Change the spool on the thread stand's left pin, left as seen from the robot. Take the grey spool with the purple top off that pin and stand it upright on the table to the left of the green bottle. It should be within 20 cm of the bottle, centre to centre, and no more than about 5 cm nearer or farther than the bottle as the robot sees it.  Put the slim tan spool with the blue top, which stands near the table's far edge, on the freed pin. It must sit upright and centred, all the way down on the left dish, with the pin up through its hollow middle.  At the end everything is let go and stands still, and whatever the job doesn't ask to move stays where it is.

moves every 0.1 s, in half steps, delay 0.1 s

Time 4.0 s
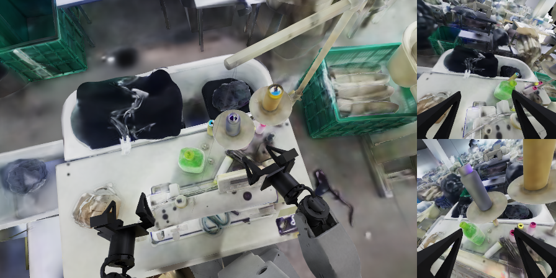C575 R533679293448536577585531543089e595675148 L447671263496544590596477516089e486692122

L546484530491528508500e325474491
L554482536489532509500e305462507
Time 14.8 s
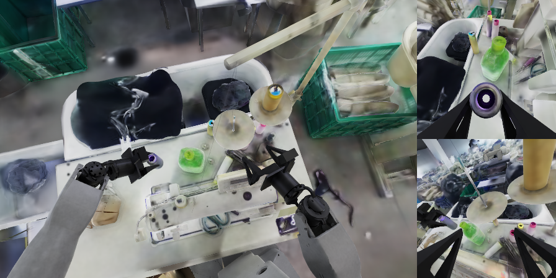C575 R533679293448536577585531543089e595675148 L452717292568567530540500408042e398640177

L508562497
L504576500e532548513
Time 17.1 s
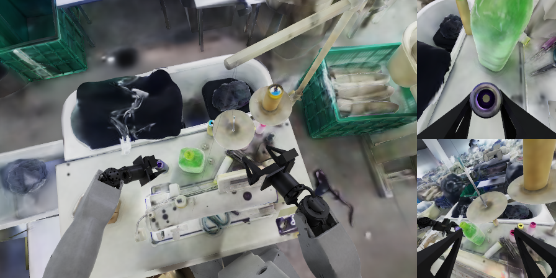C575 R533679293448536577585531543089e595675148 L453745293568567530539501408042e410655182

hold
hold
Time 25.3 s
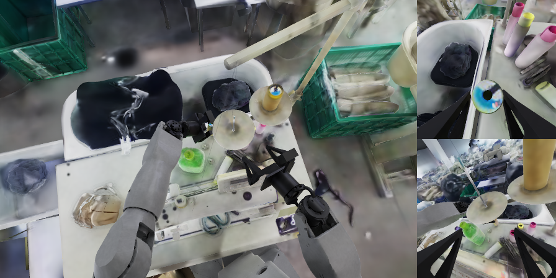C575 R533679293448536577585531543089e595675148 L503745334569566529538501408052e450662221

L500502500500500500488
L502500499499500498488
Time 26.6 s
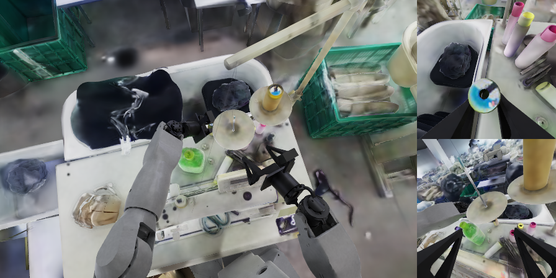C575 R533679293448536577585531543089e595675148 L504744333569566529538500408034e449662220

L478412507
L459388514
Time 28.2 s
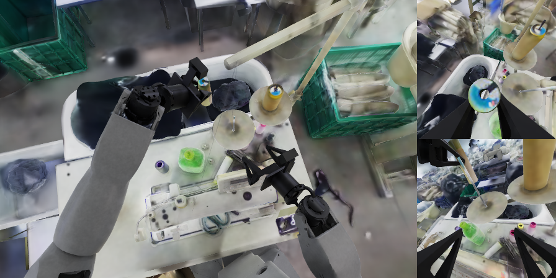C575 R533679293448536577585531543089e595675148 L497655333561563548563497423034e420647211

L525388479501488497500
L536388467503488498500
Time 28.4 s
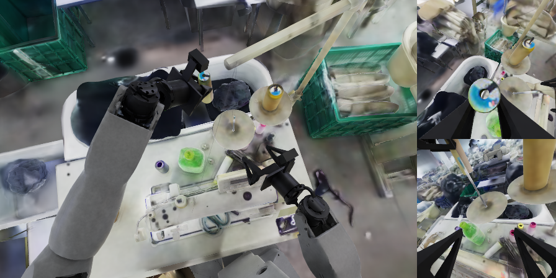C575 R533679293448536577585531543089e595675148 L498644332558563551569496427034e419643212

L546424449e439408501
L535456447e452434493
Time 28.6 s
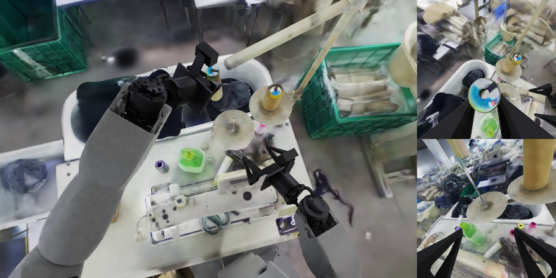C575 R533679293448536577585531543089e595675148 L505637326559562552569495428034e414636213

L525474453502498503500
L523488466
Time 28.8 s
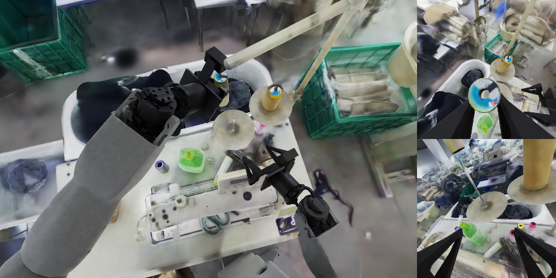C575 R533679293448536577585531543089e595675148 L507634322557562553570497428034e411632212

L524498470
L523502473e485478495
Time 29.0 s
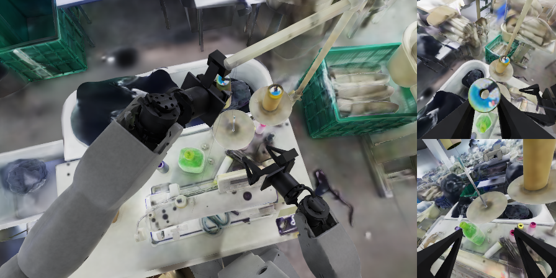C575 R533679293448536577585531543089e595675148 L509633319557562553570497429034e410631211

L518504476e481470496
L509496485
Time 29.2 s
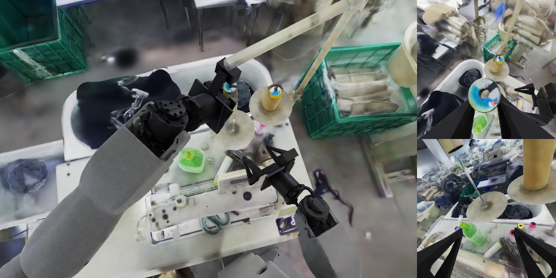C575 R533679293448536577585531543089e595675148 L513638315558564550569494428034e410630211

L501482494
L507490493e484462501
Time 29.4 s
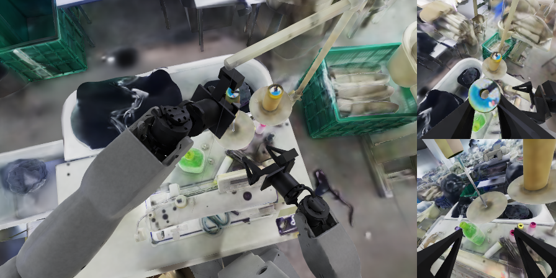C575 R533679293448536577585531543089e595675148 L513635315557563552570496428034e408628211

L510498489e478452500
L503492491
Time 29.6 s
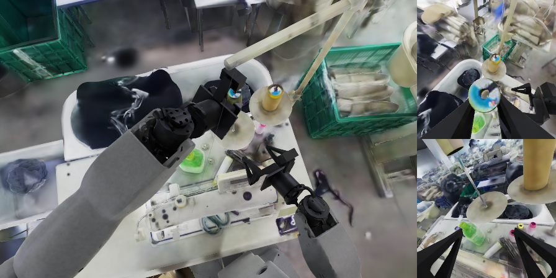C575 R533679293448536577585531543089e595675148 L515638312558564550569494428034e407626211

L501480497
L503490498e488470500
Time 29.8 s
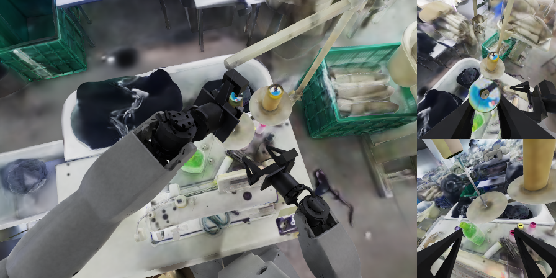C575 R533679293448536577585531543089e595675148 L515635312557563552570496428034e406623211

Le489470502
L495492503
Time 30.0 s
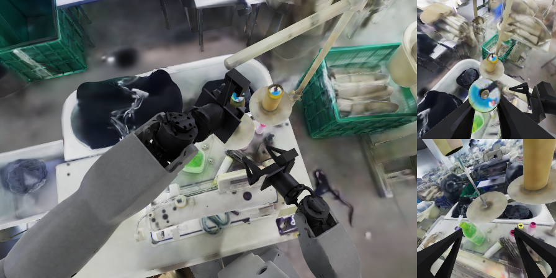C575 R533679293448536577585531543089e595675148 L516637311558564551569495428034e406621211

L493486507
L498496504
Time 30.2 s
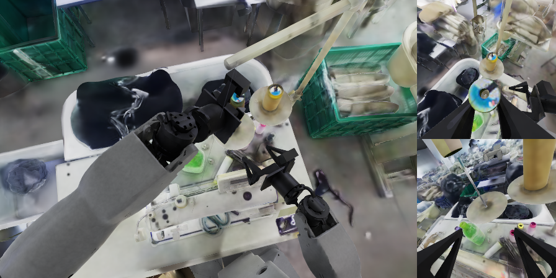C575 R533679293448536577585531543089e595675148 L515635312558563552569496428034e405620211

hold
hold
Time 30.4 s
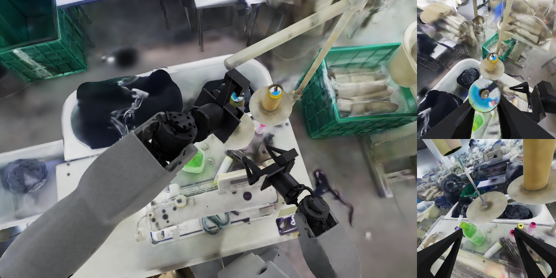C575 R533679293448536577585531543089e595675148 L515635312558563552569496428034e405620211

L499514503
L498530504
L499548503e492486495
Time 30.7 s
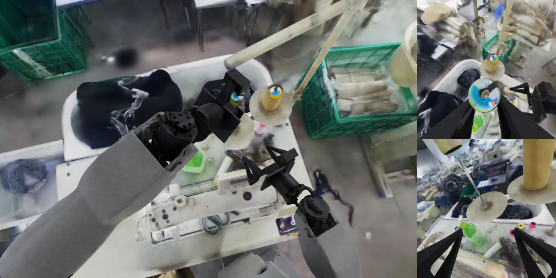C575 R533679293448536577585531543089e595675148 L515636313557562553570497428034e405620211

L500562500e492484495
L500568500
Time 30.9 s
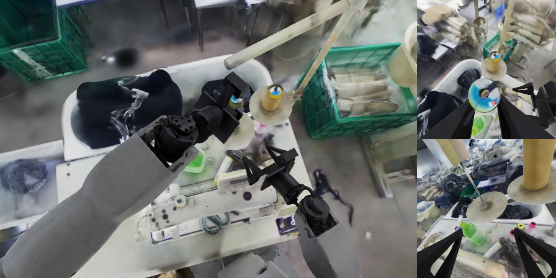C575 R533679293448536577585531543089e595675148 L515646312557564552570496428034e405620210

L500558507
L502548503
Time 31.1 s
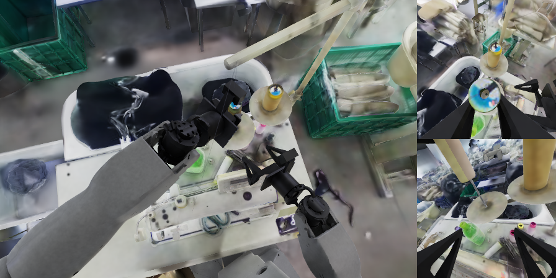C575 R533679293448536577585531543089e595675148 L514648314557562554570498429034e405620210

L504560495e502510499
L505560497e503512498
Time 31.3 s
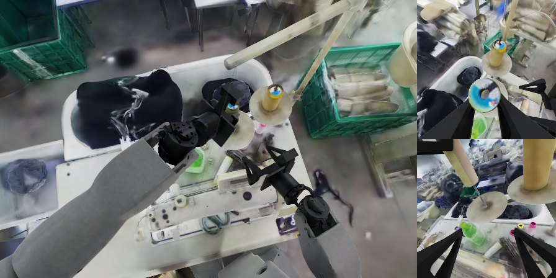C575 R533679293448536577585531543089e595675148 L515654313557562553570496429034e405622209

L503552501
L504528502
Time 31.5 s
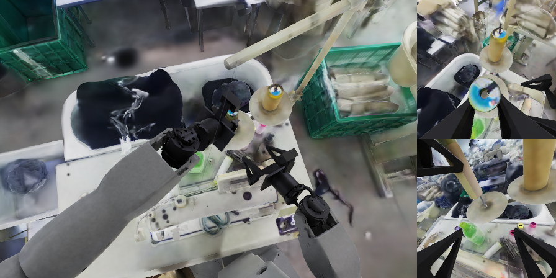C575 R533679293448536577585531543089e595675148 L515660313557563553570496429034e405623209

L504526500
L503528501
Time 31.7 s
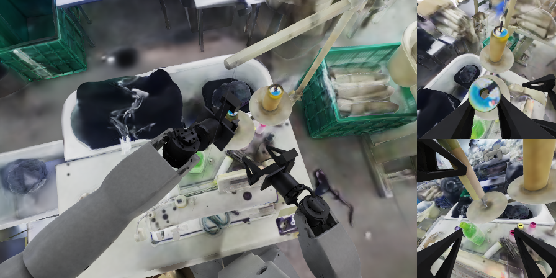C575 R533679293448536577585531543089e595675148 L515661313557562553570496429034e405624209

L503530501
L502526499
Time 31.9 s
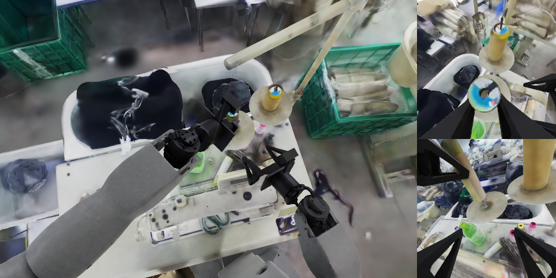C575 R533679293448536577585531543089e595675148 L516664313558562553570496428034e406625209

L500520500e506522494
L498518501e506524494
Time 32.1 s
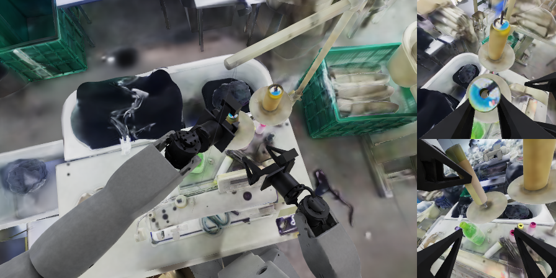C575 R533679293448536577585531543089e595675148 L516666313558562553569497428034e406626209

L502524499
L500522500
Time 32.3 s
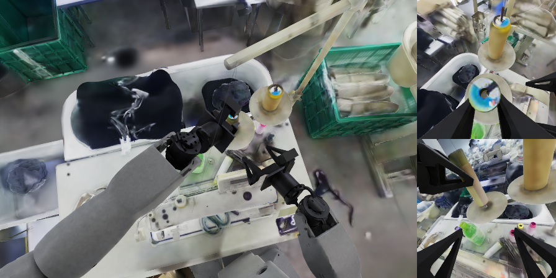C575 R533679293448536577585531543089e595675148 L516667313558562553569496428034e407628208

L498514501
L498510501
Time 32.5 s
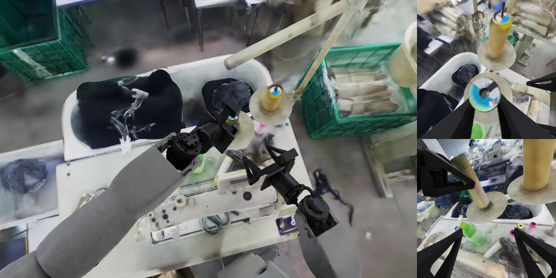C575 R533679293448536577585531543089e595675148 L516668313558562553569496428034e407629208

L498506501
L498506501
L498506501
L498506501
L498504501
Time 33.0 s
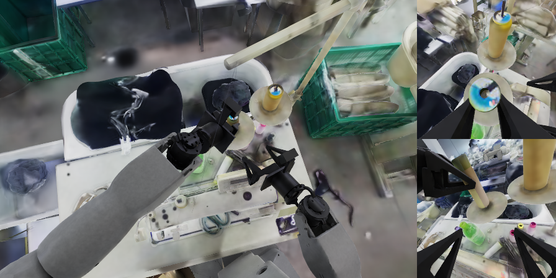C575 R533679293448536577585531543089e595675148 L516668313558562552569496428034e407629208

hold
hold
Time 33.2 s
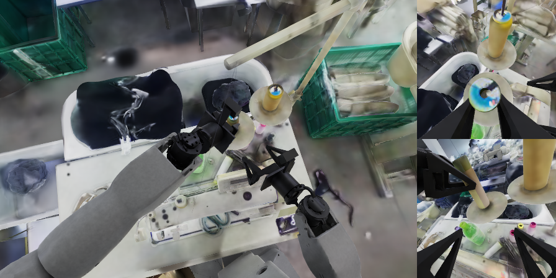C575 R533679293448536577585531543089e595675148 L516669313558562552569496428034e407629208

hold
L499502498
L500504496
L501508494
L506508494
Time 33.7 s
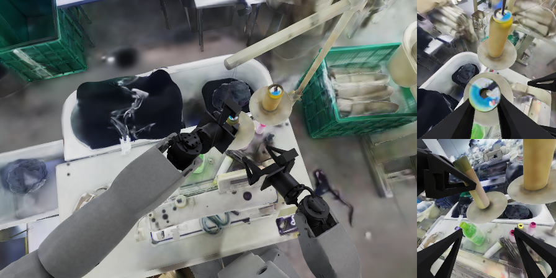C575 R533679293448536577585531543089e595675148 L516669313557563553570496428034e407629208

L506506494
L505504497e503516493
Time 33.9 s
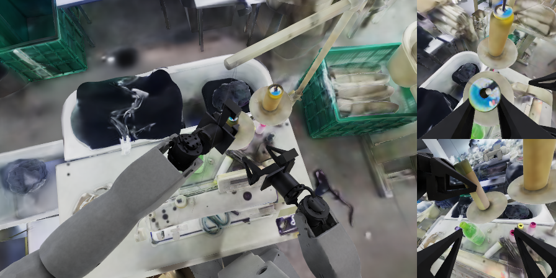C575 R533679293448536577585531543089e595675148 L516670313557563553570496429034e407630208

L505502497e503514493
L506506494
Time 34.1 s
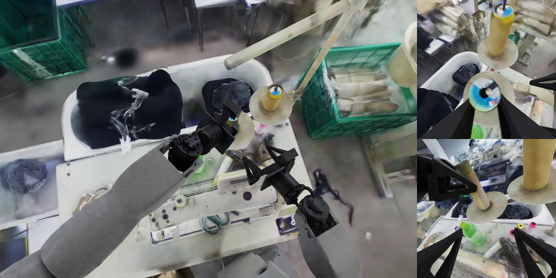C575 R533679293448536577585531543089e595675148 L516670313557562554570497429034e408631208

L506502494
L504500495
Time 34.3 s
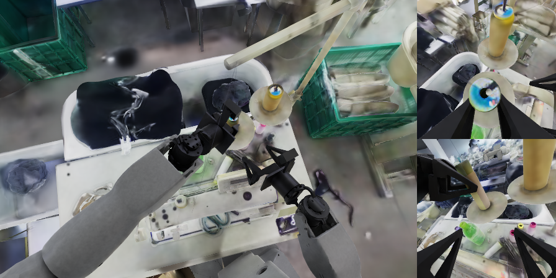C575 R533679293448536577585531543089e595675148 L516670313557562554570497429034e408632208

L504500495
L504500495
L504500495
L502500496
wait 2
L502500496
L506500491
L506500494
L502500496
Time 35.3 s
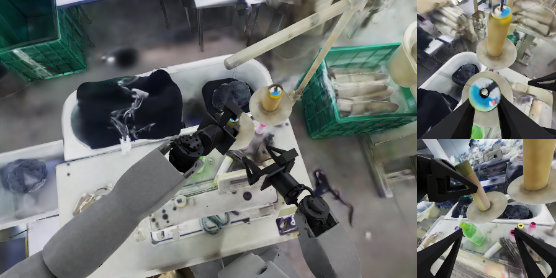C575 R533679293448536577585531543089e595675148 L517670312558562553569497428034e408632207

hold
hold
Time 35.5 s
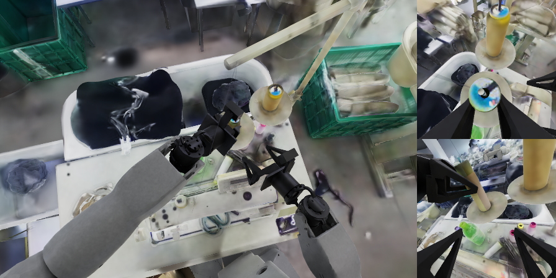C575 R533679293448536577585531543089e595675148 L517670312558562553569497428034e408632207

L500500500500498500528
L498500501500498500528
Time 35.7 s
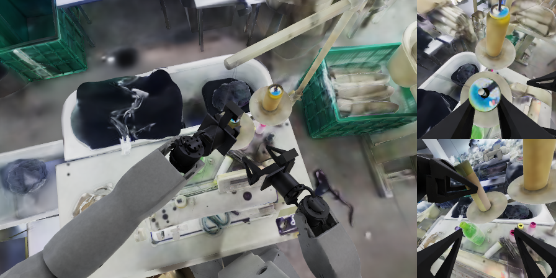C575 R533679293448536577585531543089e595675148 L517670312557562553570497428042e408632207

L500500500501500497519
hold
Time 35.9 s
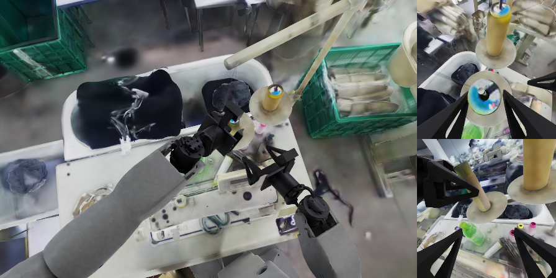C575 R533679293448536577585531543089e595675148 L517671312557562553570497429060e408632207

hold
hold
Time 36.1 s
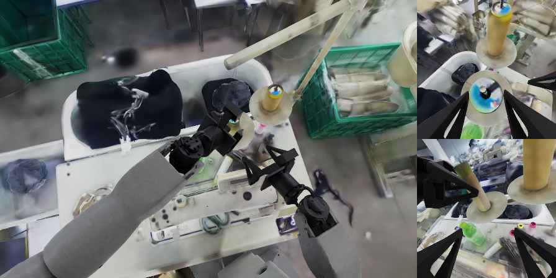C575 R533679293448536577585531543089e595675148 L517671312557562553570497429060e408632207

hold
L488486489
L475474476
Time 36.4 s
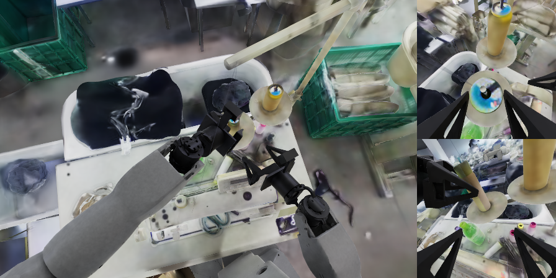C575 R533679293448536577585531543089e595675148 L517671311557562553570496429060e407632206

L455462460
L441450457
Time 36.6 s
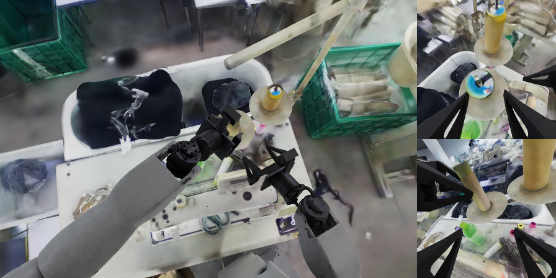C575 R533679293448536577585531543089e595675148 L514668307558562553570495428060e404630202

L437442455
L437442455
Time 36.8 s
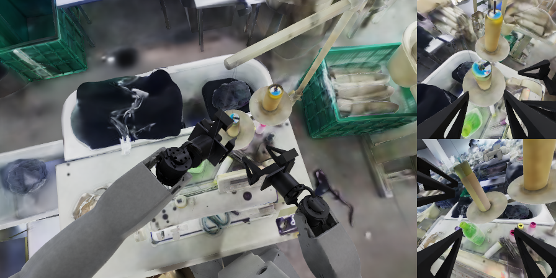C575 R533679293448536577585531543089e595675148 L508663302558562553570496429060e400627197

L443450456
L445454459
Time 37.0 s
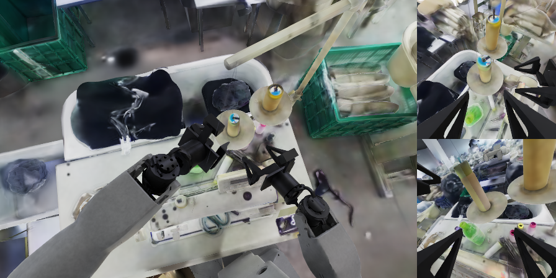C575 R533679293448536577585531543089e595675148 L503658298558562553570496428060e396624191

L466472477
L486488493e490480492
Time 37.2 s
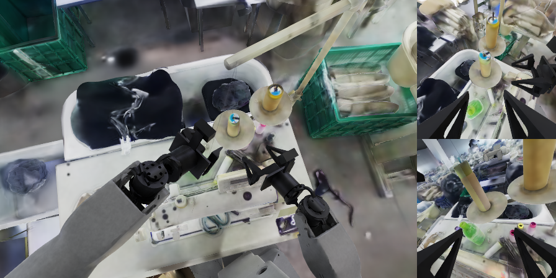C575 R533679293448536577585531543089e595675148 L498654294558562554570496429060e393622187

Le499488506
L504496502
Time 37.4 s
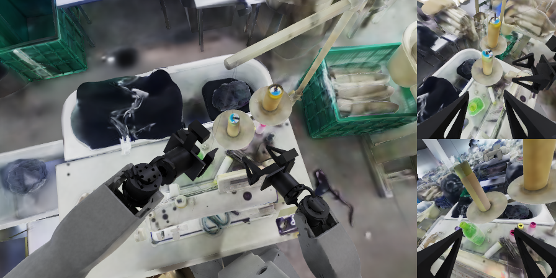C575 R533679293448536577585531543089e595675148 L498655294557562553570496429060e393621186

L502494503
L501496502
